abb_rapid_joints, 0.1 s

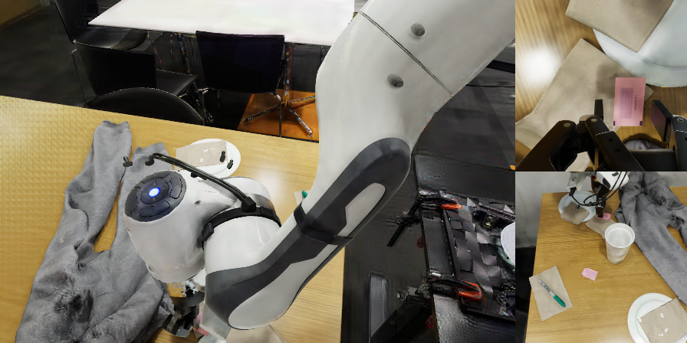R joints 17 49 6 -94 -6 142 36, 627 253 46, -3 1 -100, 20 98 1, 50. Camera 472 428 646, 17 -67 -73, -97 -24 -1
MoveAbsJ [16.6,49.0,5.5,-93.9,-6.3,142.1,35.9], vmax, fine, tool0;
g_MoveTo 50.5;

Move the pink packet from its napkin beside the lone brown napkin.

MoveAbsJ [17.8,49.6,4.7,-93.2,-7.3,142.9,37.3], vmax, fine, tool0;
g_MoveTo 50.1;
